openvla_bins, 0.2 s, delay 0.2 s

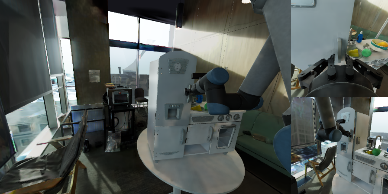R 300 -19 736, -1 24 97, 100 3 0, 36. Camera 754, 3 -97 -23

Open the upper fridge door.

128 128 128 128 128 128 108
